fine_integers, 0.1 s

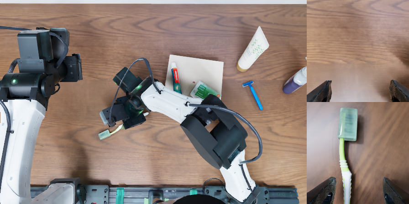R 249 125 29, -20 47 -86, 88 47 5, 50. L 358 251 253, 64 -1 -77, 0 -100 1, 61. Camera 19 13 895, 33 0 -94, 1 -100 0
24902,12458,2916,-13572,-23054,-4394,4977,35751,25099,25304,29434,10,10619,6055

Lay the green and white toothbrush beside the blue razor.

24136,11483,998,-13930,-22888,-3704,4510,35726,25081,25304,29433,0,10613,5956
